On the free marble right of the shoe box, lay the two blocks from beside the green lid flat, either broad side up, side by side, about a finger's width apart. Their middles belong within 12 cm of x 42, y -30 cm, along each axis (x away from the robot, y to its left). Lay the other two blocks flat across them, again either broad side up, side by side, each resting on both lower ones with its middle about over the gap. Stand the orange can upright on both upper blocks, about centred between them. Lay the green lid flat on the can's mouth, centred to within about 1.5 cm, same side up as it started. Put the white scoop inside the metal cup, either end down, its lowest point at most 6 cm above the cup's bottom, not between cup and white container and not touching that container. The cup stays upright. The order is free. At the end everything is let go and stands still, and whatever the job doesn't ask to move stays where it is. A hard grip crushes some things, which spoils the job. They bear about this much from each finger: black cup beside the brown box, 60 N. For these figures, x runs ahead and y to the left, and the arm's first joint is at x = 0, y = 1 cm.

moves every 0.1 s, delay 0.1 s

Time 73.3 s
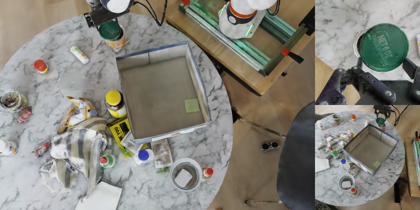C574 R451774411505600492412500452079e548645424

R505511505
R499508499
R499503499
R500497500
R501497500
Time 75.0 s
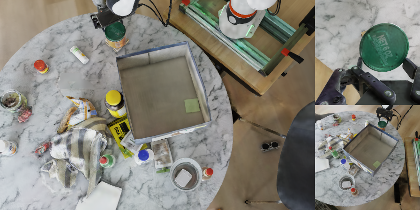C574 R454783414504600492412500452079e546646424

R499503499500500500514
R499502499500500500510
R498501499500500500510
R498501499
R499501499
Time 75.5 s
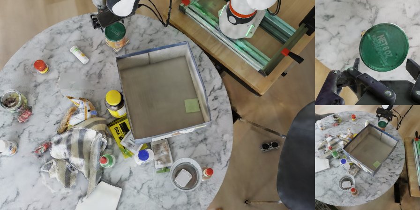C574 R454784414504600492412500452089e546646424

hold
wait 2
R500490500
R500480500
R501465500
R502458502
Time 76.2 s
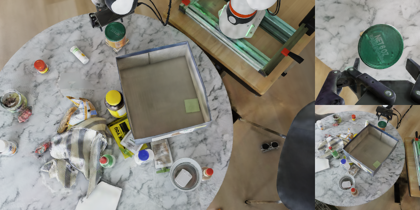C574 R453779413504600491412499452089e548645424

R501462502
R501469501
R501482501
R501487502
R501494502
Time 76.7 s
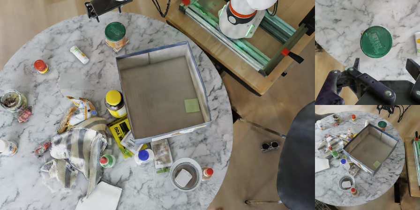C574 R453763413504600491412500452089e556641425

R501498502
hold
hold
hold
hold
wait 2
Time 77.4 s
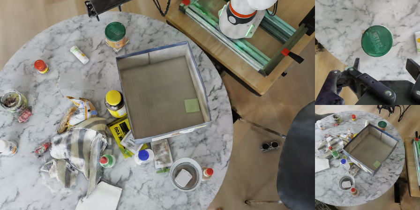C574 R454762414504600492412500452089e557641426

hold
hold
hold
hold
hold
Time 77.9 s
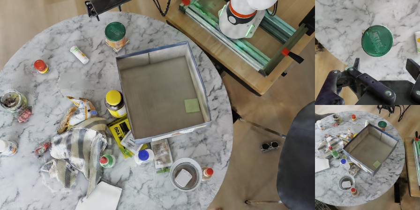C574 R454762414504600492412500452089e557641426

hold
hold
hold
hold
hold
